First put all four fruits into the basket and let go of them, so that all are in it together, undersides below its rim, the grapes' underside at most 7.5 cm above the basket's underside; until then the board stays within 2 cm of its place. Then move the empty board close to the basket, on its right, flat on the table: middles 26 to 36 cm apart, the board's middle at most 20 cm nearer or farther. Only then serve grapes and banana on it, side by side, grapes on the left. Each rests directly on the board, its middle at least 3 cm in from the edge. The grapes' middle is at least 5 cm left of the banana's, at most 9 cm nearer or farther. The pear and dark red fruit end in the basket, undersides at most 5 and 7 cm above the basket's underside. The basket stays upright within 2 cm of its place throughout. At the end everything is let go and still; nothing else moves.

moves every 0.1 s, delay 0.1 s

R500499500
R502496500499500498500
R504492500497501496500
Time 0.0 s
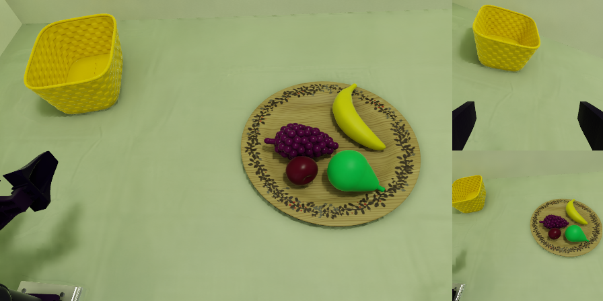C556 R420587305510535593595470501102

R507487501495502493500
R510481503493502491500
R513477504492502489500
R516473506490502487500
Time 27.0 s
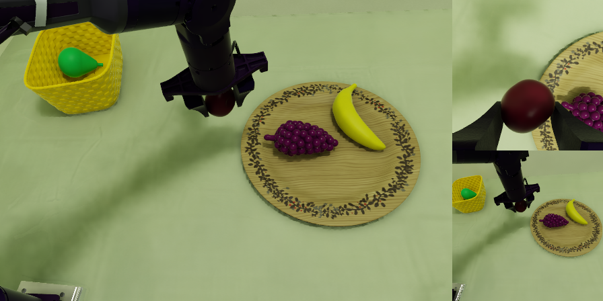C556 R484597337502598520595491529047

R474484523502483492490
R474485523502483491490
R474485523502483491490
R474485523502483491490
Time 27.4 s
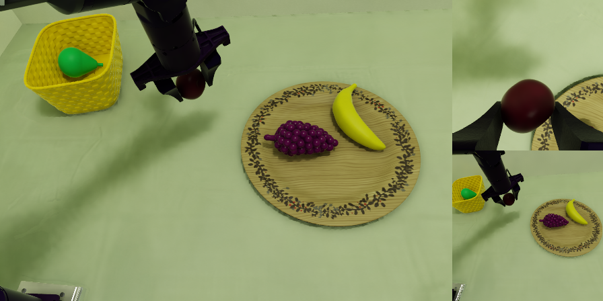C556 R473595345504597522587486548047

R474484524502483491490
R474484524502483491490
R475483525503483491490
R476482526503483491490
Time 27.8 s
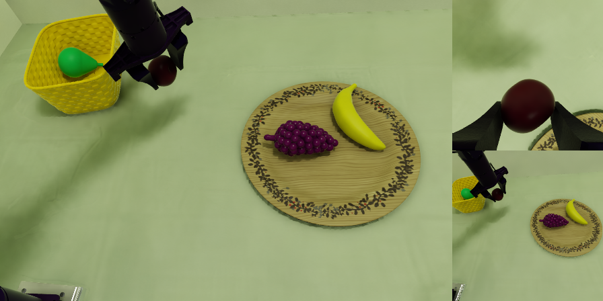C556 R462593352504597522576482563047

R476481528504483491490
R475482528504483491490
R475485527503482491490
R474487527502482491490
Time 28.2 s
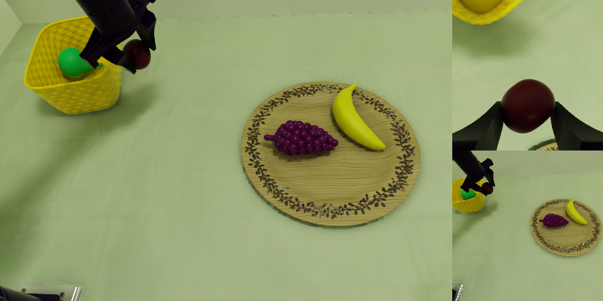C556 R450590362506596526558475578047

R474489527502483491490
R474490527502483491490
R474490526501483492490
R474490526501483492490
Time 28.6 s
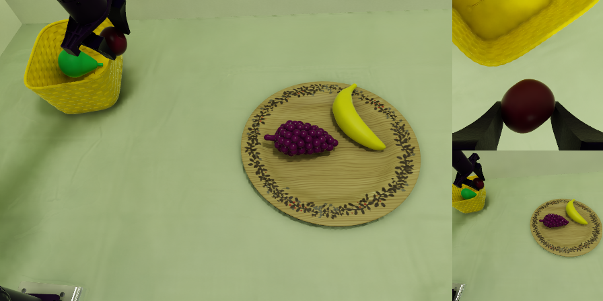C556 R438588371507596529538471588047

R473490526501483491490
R473490527502483491490
R474491526502484491490
R477491524502485492490
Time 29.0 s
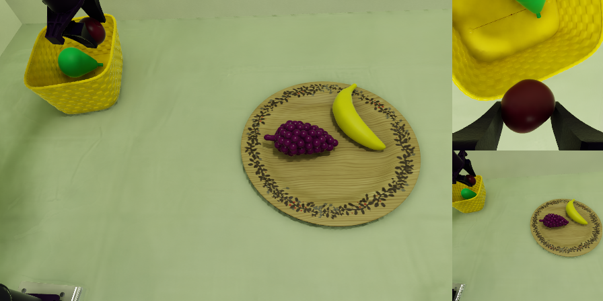C556 R426588380508595530517469593047

R485491518501489493490
R489491516501491494490
R491492514501492495490
R493491513502493495490
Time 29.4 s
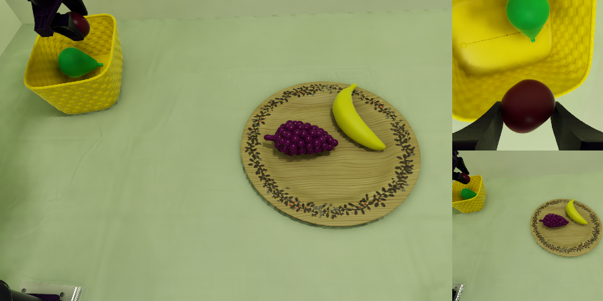C556 R419588385508595531503469595047

R495491511502494495490
R496491510502496496490
R500491507502498497490
R501491507502498497490
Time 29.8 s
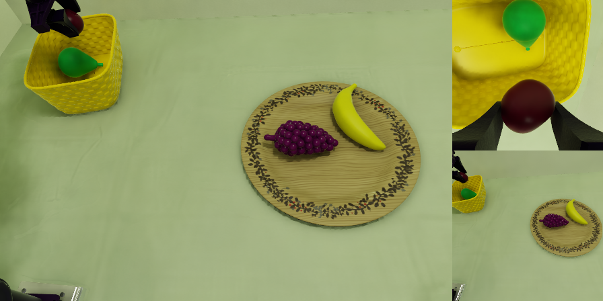C556 R415588388508595532497469595047

R501491507502498496490
R499491508502497496490
R499491508502497496490
R501491506502498497490
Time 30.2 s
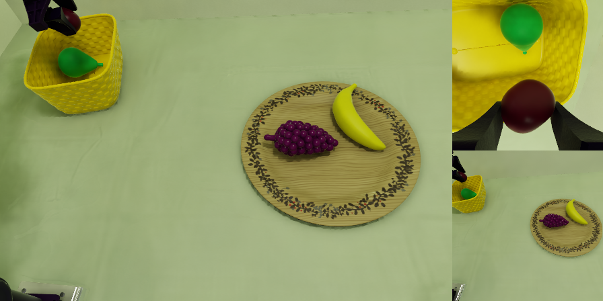C556 R413588389509594532493469595047

R504491504502499498490
R506491503
R506491503
R506491503
